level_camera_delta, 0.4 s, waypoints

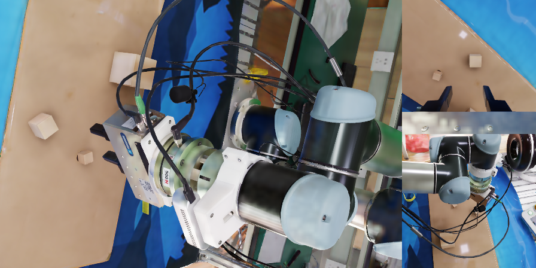R 409 510 -225, 0 100 0, -37 0 93, 48. Camera 656, 75 58 -32, 61 -79 0

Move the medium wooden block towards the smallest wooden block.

R500498500500500500501
